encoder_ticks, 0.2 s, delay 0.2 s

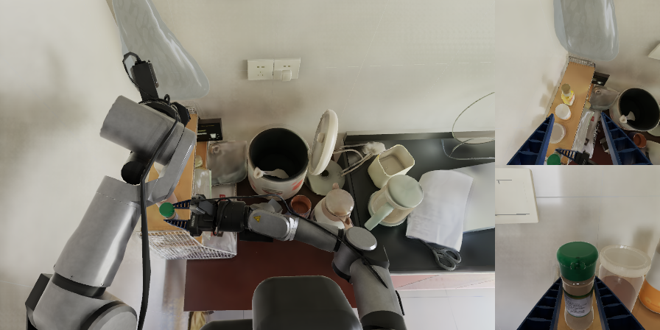R joints -68 -22 62 -82 62 -15 30, 385 283 447, 11 99 -12, 99 -10 2, 36. L joints 7 166 33 -72 -49 -67 -134, 505 238 756, 67 23 -70, 32 -95 0, 56. Camera 71 44 1332, 47 0 -88, -3 -100 -2
1270,1803,2756,1117,2750,1880,2389,36,2130,3934,2421,1224,1493,1282,523,56

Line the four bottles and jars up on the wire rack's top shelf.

1277,1886,2736,1208,2744,1866,2351,0,2130,3934,2421,1224,1493,1282,523,57
